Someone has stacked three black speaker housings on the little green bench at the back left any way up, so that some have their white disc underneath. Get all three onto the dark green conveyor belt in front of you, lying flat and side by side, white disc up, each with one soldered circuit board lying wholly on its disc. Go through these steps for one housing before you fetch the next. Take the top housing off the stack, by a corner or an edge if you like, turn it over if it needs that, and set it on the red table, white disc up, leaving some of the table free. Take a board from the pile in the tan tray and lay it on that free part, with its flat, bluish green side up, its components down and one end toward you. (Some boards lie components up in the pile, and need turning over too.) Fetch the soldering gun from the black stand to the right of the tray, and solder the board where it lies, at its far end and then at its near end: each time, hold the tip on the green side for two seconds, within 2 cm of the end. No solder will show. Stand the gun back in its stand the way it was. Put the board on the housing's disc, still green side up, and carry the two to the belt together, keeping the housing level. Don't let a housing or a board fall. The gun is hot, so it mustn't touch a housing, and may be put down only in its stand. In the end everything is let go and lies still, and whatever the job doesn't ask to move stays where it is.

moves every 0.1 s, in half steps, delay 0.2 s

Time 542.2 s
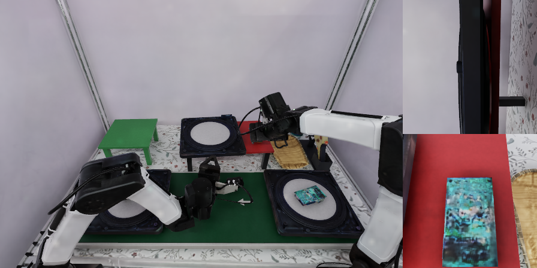C538 R556625409498572570600499503079 L509634378520500598497600501063

hold
hold
hold
hold
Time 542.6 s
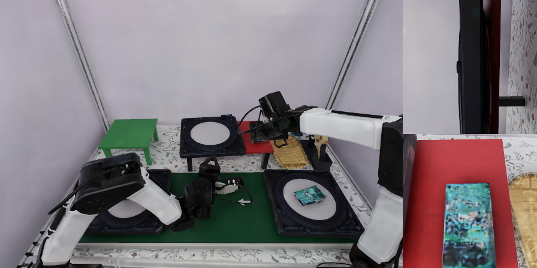C538 R556625409499571571600500502079 L509634378520500598497600501063

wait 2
R497510510
R496518520
R495526530
R496528534
R498526533
R497520532
R499510523
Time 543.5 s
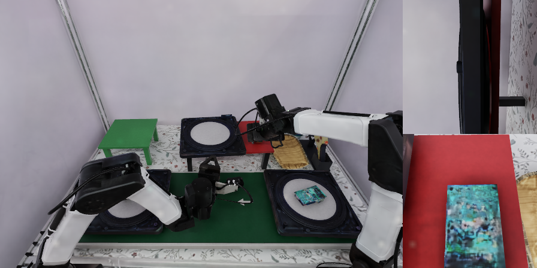C538 R554629412499572569600499502079 L509634378520500598497600501063

R502510521
R504510520
R504512520
R506512516
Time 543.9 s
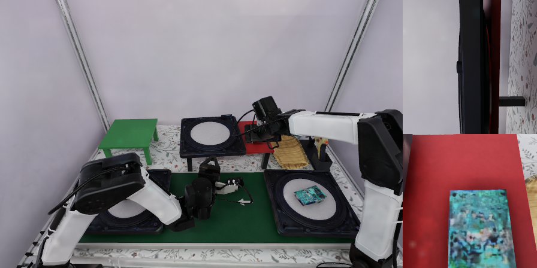C538 R553632415499572570600499502079 L509634378520500598497600501063

R506510514
R504510514
R504512516
R504514514
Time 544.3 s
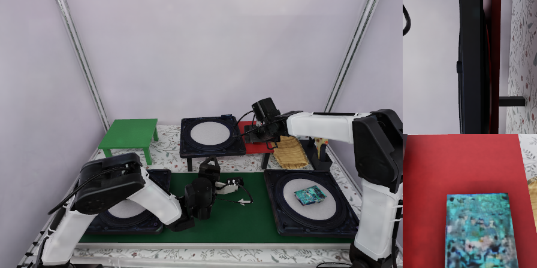C538 R554634417500571570600499501079 L509634378520500598497600501063

R505510512
R504504507500494500500
R504500507500494500494
R505500506500494500494
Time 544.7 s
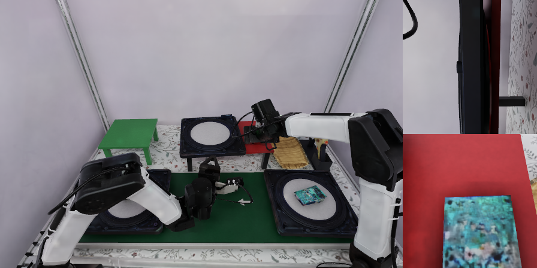C538 R554636418500571570600499501079 L509634378520500598497600501063

R505502506498494499488
R505502504498496499488
R501502502498496499488
R498500499500498500488
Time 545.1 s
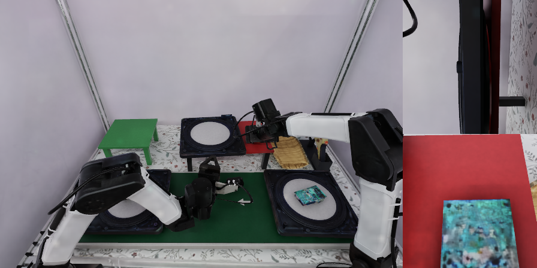C538 R554636419499571570600499502068 L509634378520500598497600501063

R496500499500498500488
R498500499500500500488
R499500498500500500488
R498500499500500500488
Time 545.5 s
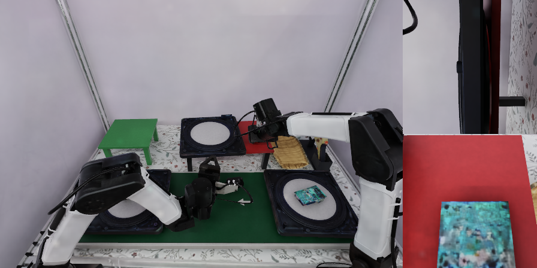C538 R554636419498571570600499504050 L509634378520500598497600501063

R501500498500500500494
R501502498500500500494
R501500498500500500494
R501500498500500500504
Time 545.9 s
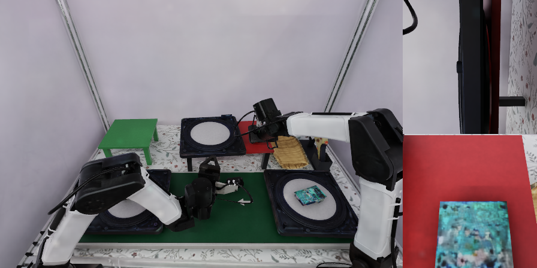C538 R554636419498571570600499504049 L509634378520500598497600501063

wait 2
R501480498
R500458500
R500432500
R501408498
R502402492
R505404485
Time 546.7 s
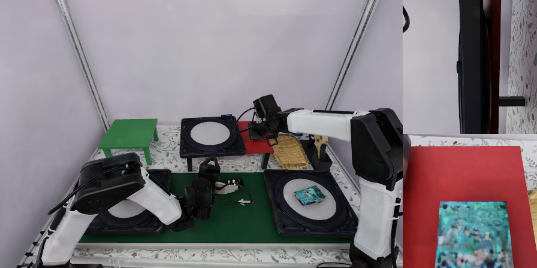C538 R553631420497571571600500504049 L509634378520500598497600501063

R485418481494496498500
R465432477494490498500
R444462477495486496500
R422496475491480495500
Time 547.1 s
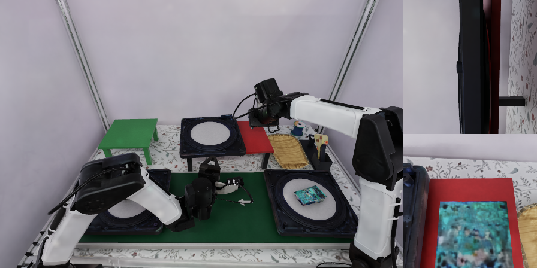C538 R552617422496569572600501504049 L509634378520500598497600501063

R409522477489478495500 L501500511500502500500
R410532481489478495500 L500502521500506500500
R413526484491478495500 L502500528500510500500
R414514487495478496500 L502502534500512500500
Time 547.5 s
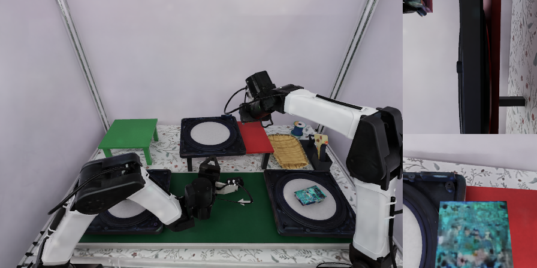C538 R541613420490569572599501513049 L509634378521500598497600501063

R412504488497478497500 L501502540498512499500
R412506488497478497500 L501502538498512499500
R410510488497478497500 L504502535498514499500
R412514486495478494500 L506502535498516499500
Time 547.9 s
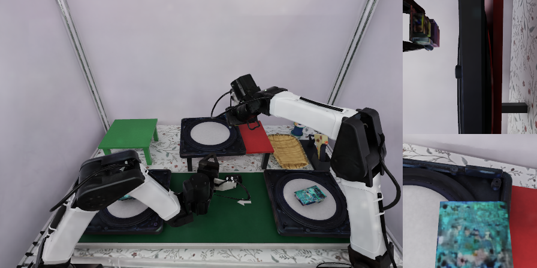C538 R527615420483570569597501524049 L509634382524500597497600501063

R417520486495478494500 L506502535499516498500
R425522484495480494500 L506500535499514498500
R451522483495486496500 L507500525499512498500
R467530486495490496500 L508502515499510498500
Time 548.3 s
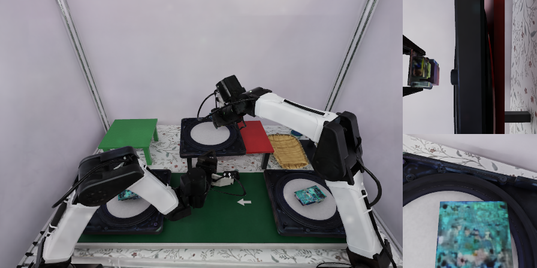C538 R513616419475569568594501534049 L509634387529500596497600501063

R481534488495492496500 L510500509499508498500
R486528492497494497500 L507500506
R488536492497496497500 L504500507
R490542493 L502500509
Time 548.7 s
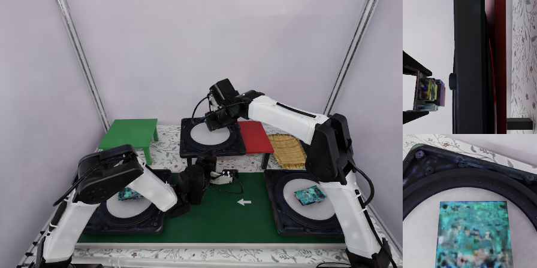C538 R508618418473570566592500538049 L509634388533500594497600501063

R490546491 L502500509
R490536493 L500500506
R490532493 L501498504
R490530493
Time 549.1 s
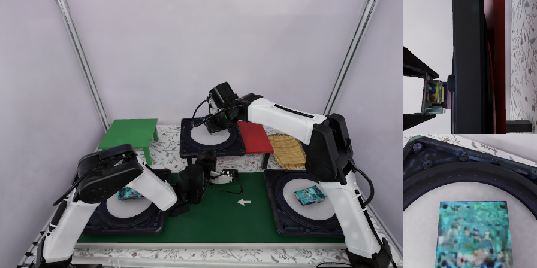C538 R508622418473571565592500538049 L509634389534501594497600500063

R492536493
R492534491
R492524493
R492518491
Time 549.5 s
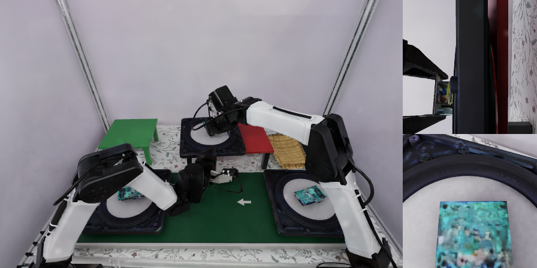C538 R508625418473571565592500539049 L510634389534500594498600500063

R492512491
R492512491
R493512489
R493512489
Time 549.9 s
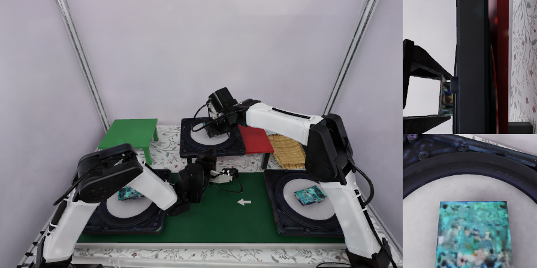C538 R508626418473571565592500539049 L510634389534500594498600500063

R495510490
R497504495
hold
hold
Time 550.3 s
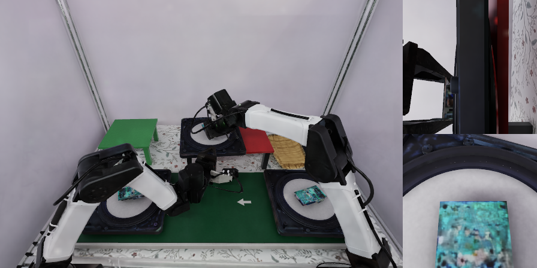C538 R507628417473572564592500539049 L510634389534500594498600500063

hold
R501500498500500500530 L500502500500498500460
R501500498500500500530 L500502500500498500460
R501500498500500500522 L500502500500498500460
R500496500 L500504500499500502475
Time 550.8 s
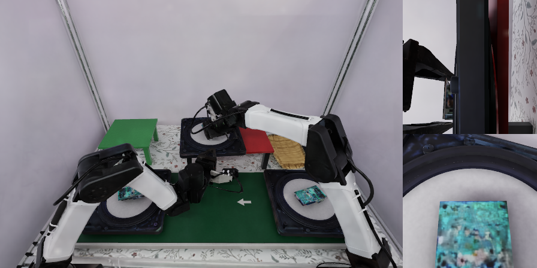C538 R507628417473572564592500539067 L510634389534500594498600500037

R500494500 L501502498500500500479
R500494500 L500502500500500500480
R500494500 L500502500500500500480
R502476494504500501500
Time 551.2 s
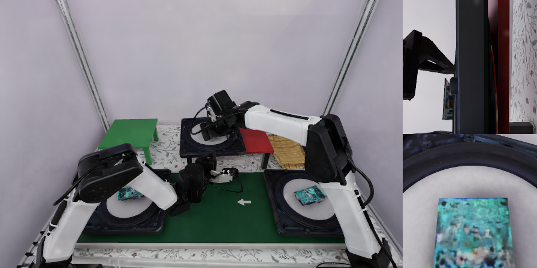C538 R507628417473572564592500539078 L510634389534500594498600500020

R506456487506500502500
R511432478509500505500
R514406473511500505500
R517386470515500506500 L499488498505500497490
R519382470515502506500 L499474498509500492490
R528394469513502504500 L497460497512500487490
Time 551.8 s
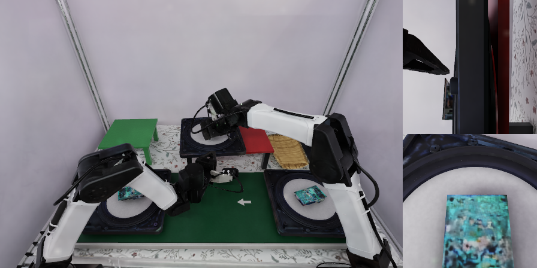C538 R507623415471570565591500540078 L510634389534500594498600500020

R534406470510504501500 L497446497516500482490
R543414475511504499500 L497432497516500482490
R547418476511506499500 L497416497516500480490
R552416480511506499500 L497400497513500483490
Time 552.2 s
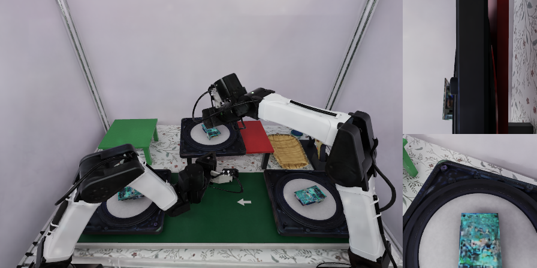C538 R508607411466563570591502542078 L510634389534499594498600501020

R557416484513506500500 L497384497513500485490
R560418487513506500500 L499384498513500485490
R560422489511506499500 L499388498513500483490
R554444493507506498500 L499392498515500479490
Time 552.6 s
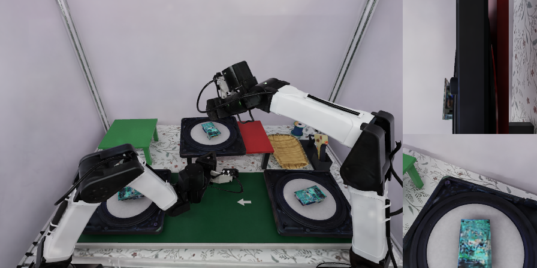C538 R512594407464558573590502543078 L510634389534500594497600501020

R551454497505506497500 L498394499515500479490
R545456497505506497500 L499394498515500479490
R541454496507506498500 L499394498515500479490
R539450495506506500500 L498396499515500477490
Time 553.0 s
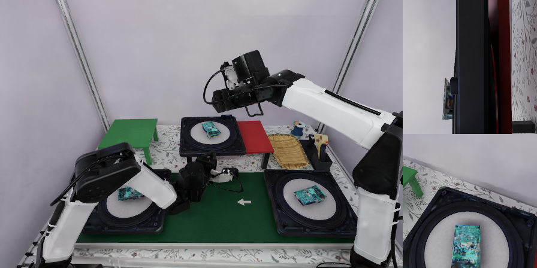C538 R516586406464554576591501542078 L510633389534502594496600500020

R539446497508506502500 L498402499515500477490
R538448499508506502500 L498418499515500479490
R535448500508506502500 L498446499511500484490
R534448500508504502500 L498476499507500492490
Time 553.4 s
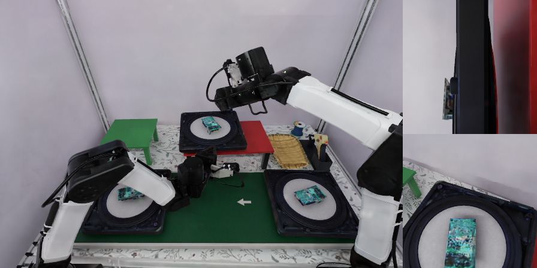C538 R518584405464553577591500542078 L510625389534498594500600502020

R532448497508504502500
R532450497508504502500 L500512500
R528454496505504504500 L500516500
R526458497505504504500 L500516500
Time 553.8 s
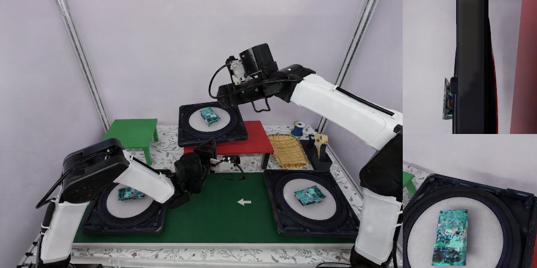C538 R520581405464552578591499542078 L510618389533491594506600507020

R523464499505504504500 L500516500
R521468500503504503500 L500516500
R521470500504504501500 L500514500
R521470500 L500514500
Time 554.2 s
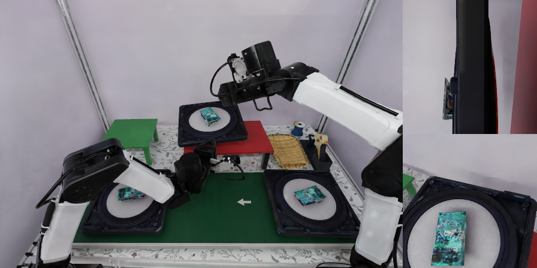C538 R521579405464551578591499542078 L510618389533491594506600507020

R519472499 L501514498
R513480498 L501514498
R507490498 L501514498
L502514499
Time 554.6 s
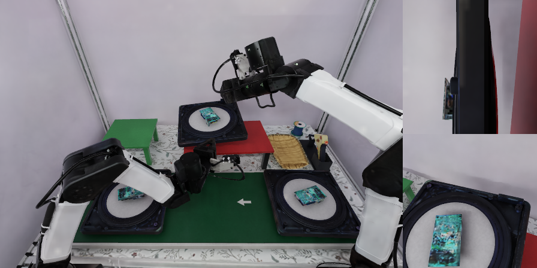C538 R523576405465550579591500541078 L509618389533491594506600507020

R499506502 L501514498
R499506502 L501514498
R499506504 L502512499
R499506504 L502510499
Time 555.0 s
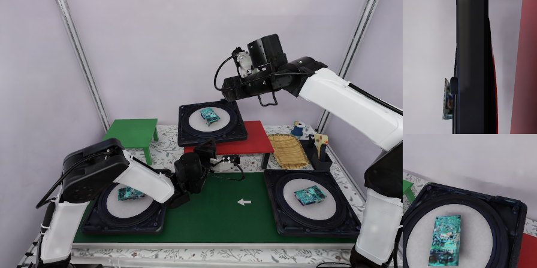C538 R524575404465549579591500541078 L509618389533491594506600507020

R499506504 L502506499
R499506504 L504506499
R499504504 L502506499
R498504501 L502506501
R498504501
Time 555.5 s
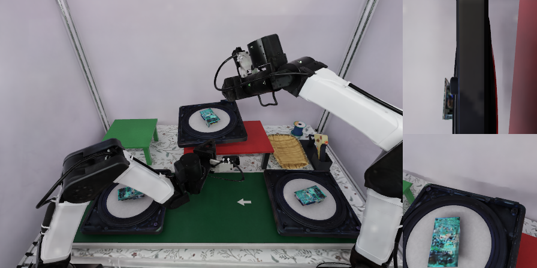C538 R524575404465549580592499540078 L509619389533492594505600507020

R498504501
R498504501
R498504501
R498504501 L501500477
R498504501 L502500457
R498504501 L502502432499500502490
R498504501 L503494413
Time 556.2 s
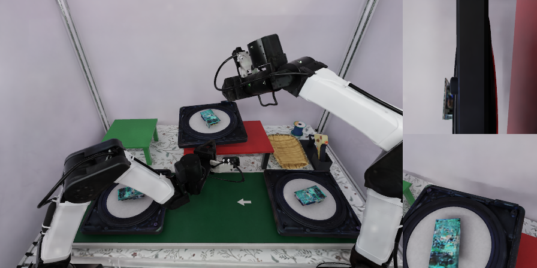C538 R524575405465549580592499540078 L509621389534493594504600506020

R498504501 L504480403501500498490
R499504502 L497464405502498494490
R499504502 L489450411503496490490
R499504502 L481442417503492489490
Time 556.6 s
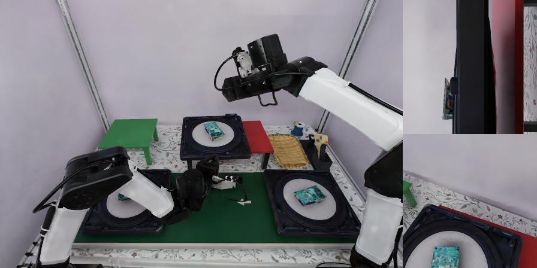C538 R524575405465549580592499540078 L512628376538498593498600503020

R498504501 L480444419503492489490
R498504501 L481452417503490490490
R498504501 L482460415502492492490
R499504502 L482468415501492496490
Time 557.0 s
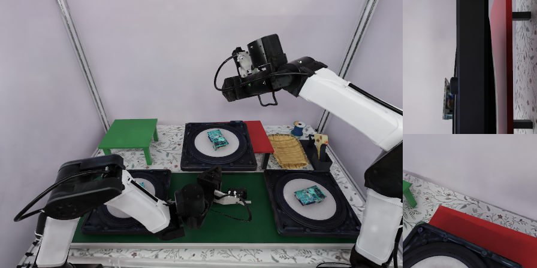C538 R524575405465549580592499540078 L513626362540497592499600503020

L481472417501492498490
L480472419501492498490
L483474418501492498490
L481478417500492500490
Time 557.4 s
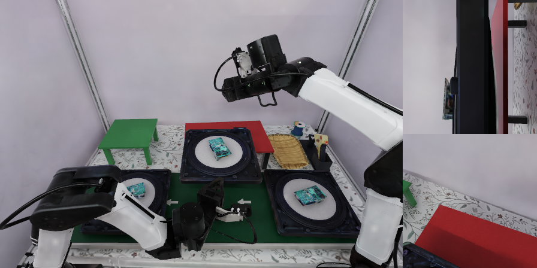C538 R524575405466550580592499540078 L513625348541497591500600504020

L481480417499492502490
L482484420499492504490
L481486430498492506490
L483486439498492506490
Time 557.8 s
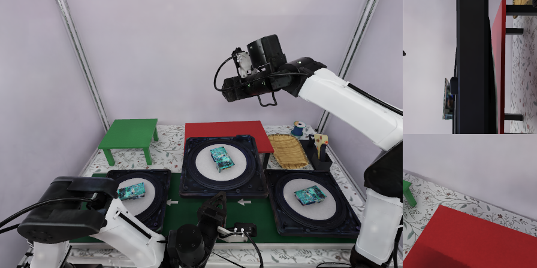C538 R524575405466550580592499540078 L514624334542496591501600504020

L486486464498492506490
L488484484500492506490
L490502497500492506490
L492518500500492506490
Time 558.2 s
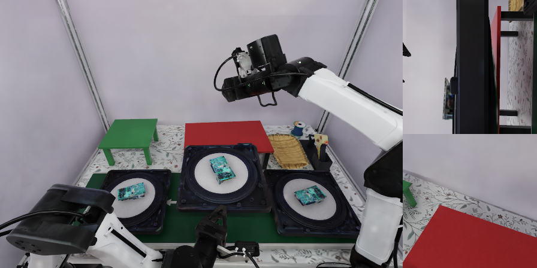C538 R524575405465549580592499540078 L513625324542497591501600503020

L494538500500494506490
L496558499499496510490
L499578498500496515490
L497584497500496515490
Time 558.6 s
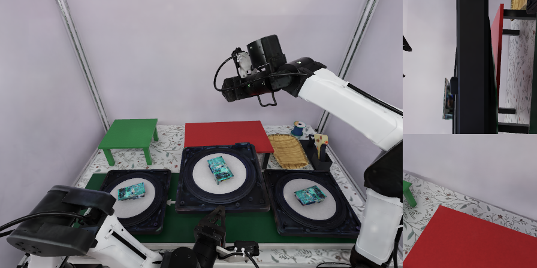C538 R524575405465549580592499540078 L512625325540496591505600502020

L495580496500496513490
L495576496499498510490
L495564496497498510490
L495556496497498510490
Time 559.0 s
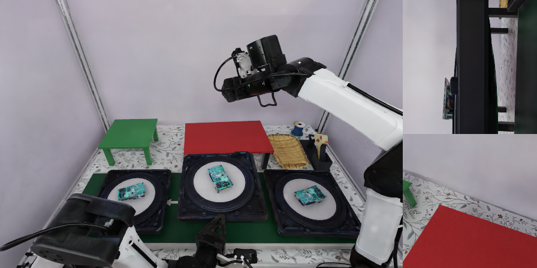C538 R524576405465550580592499540078 L512636325540497592502600502020

L495552496495498509490
L495554496497498511490
L495556496496498513490
L495556494497498516490
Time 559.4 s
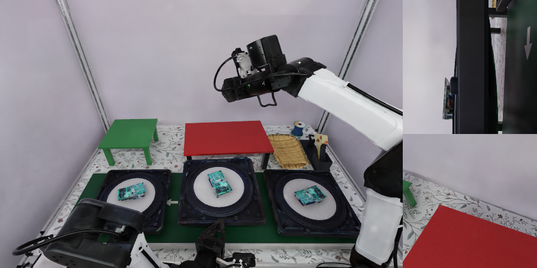C538 R524576405465550580592499540078 L512641325540498592503600500020

L497554495497498518490
L497552497499498518490
L497550497499498518490
L497550495499498518490
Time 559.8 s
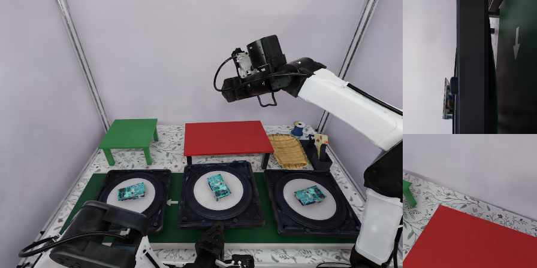C538 R524576405466550580592499540078 L512645325540500592505600498020

L497546495499498518490
L497538495501498519490
L497532497501496517490
L497528497501496517490
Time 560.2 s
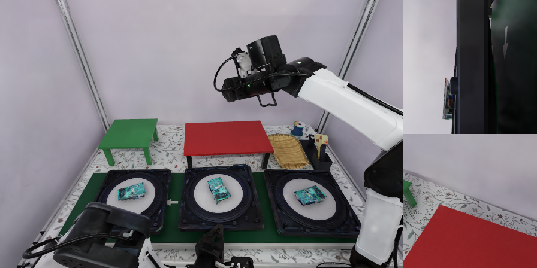C538 R524576405466550580592499540078 L512648325541502591505600496020

L497526497503496518490
L497526497503496518490
L497524495503496518490
L495522496504496516490
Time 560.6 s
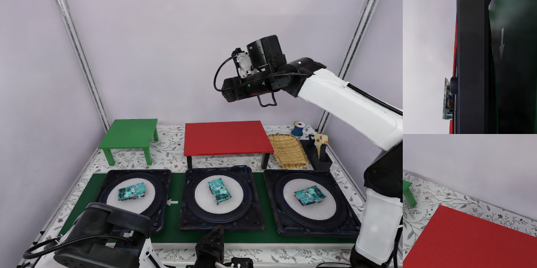C538 R524576405466550580592499540078 L512649325541502591504600495020

L494516500502496513490
L494512500501496511490
L494508500502496509490
L496502501
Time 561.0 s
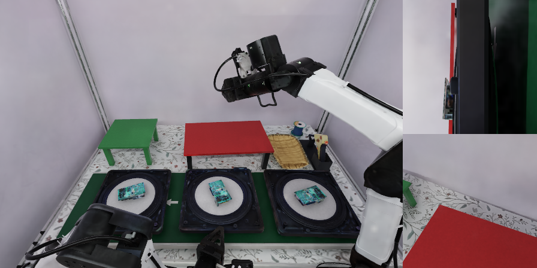C538 R524576405466550580592499540078 L512651325541504591500600496020

L496496501
L498494501
L498494501
L500494500
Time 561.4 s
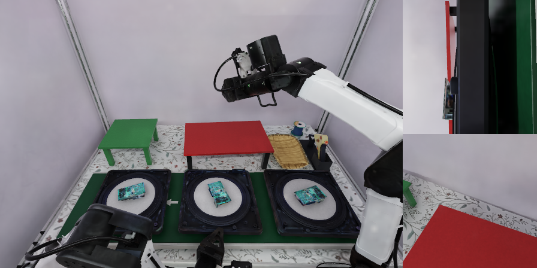C538 R524576405466550580592499540078 L512653325540505592496600497020

L500494500
L500494500
L500494500
L500496500
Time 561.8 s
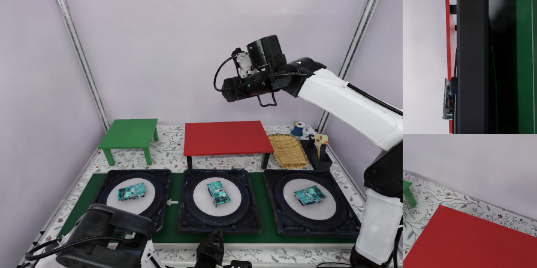C538 R524576405466550580592499540078 L512652325539504592496600497020

L500494500
L500496500496500499490
L500498500493500502490
L500500500491500503505
L500502500489500507500
L500508500487502509514
L500514500486502511500
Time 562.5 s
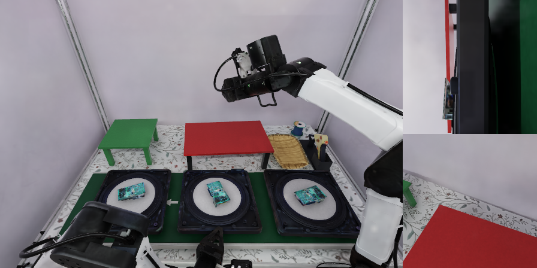C538 R524576405466550580592499540078 L512651325539507592497600494020

L500520500486502512506
L500524500486504512500
L501526498485504514504
L498526499485506514507
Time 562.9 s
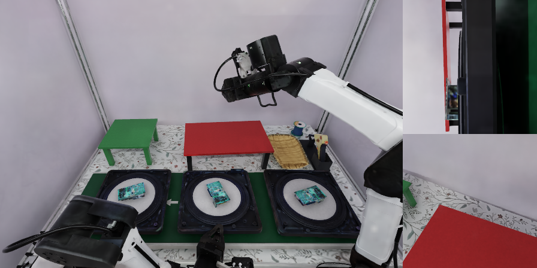C538 R524576405466550580592499540078 L512650325537511592496599490031

L501524498483504514512
L498522499484504512508
L498522499486504511505
L496520501491504510500
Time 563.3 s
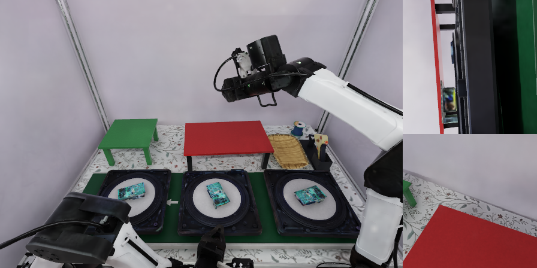C538 R524576405466550580592499540078 L512651324538518591492598484041

L490518491493506508500
L487516480494508505500
L482512470494510505500
L477514464496512505500
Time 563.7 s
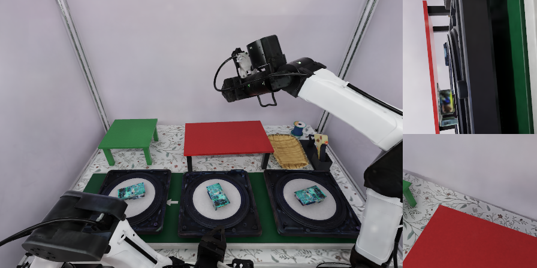C538 R524576405466550580592499540078 L512652324538521590490598482043

L472510460496512507500
L469506464498512508500
L471488479499512510500
L469476491500510515500
